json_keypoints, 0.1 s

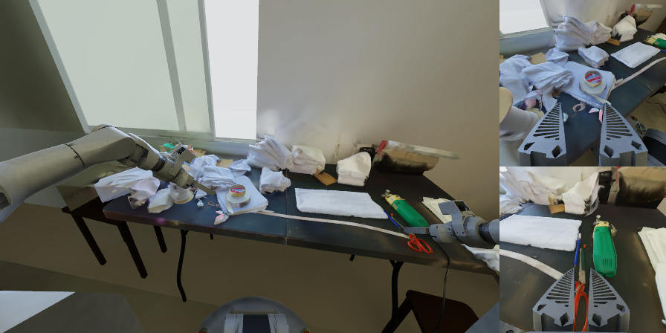R 302 -635 24, 71 5 -71, 6 -100 -1, 33. L 422 218 140, 50 -44 -74, -66 -75 0, 97. Base. Camera -238 25 592, 89 0 -46, 0 -100 0
{"right": {"points": [216.9, -640.8, 108.6, 299.9, -608.0, 24.0, 303.3, -661.3, 23.6]}, "left": {"points": [362.2, 271.2, 229.2, 383.8, 173.9, 140.3, 461.2, 262.0, 139.9]}, "base": [0.0, 0.0, 0.000]}

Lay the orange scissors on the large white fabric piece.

{"right": {"points": [218.4, -641.2, 105.6, 301.3, -608.6, 20.9, 304.7, -661.5, 20.5]}, "left": {"points": [362.3, 271.5, 229.1, 383.5, 173.7, 140.2, 461.6, 262.7, 139.8]}}
